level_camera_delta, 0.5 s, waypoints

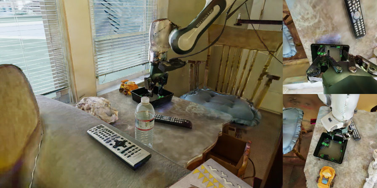R 78 379 885, 1 100 0, -75 1 -66, 62. Camera 449, 1 40 92, 100 -2 0

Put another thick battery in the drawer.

R500537499499499500501
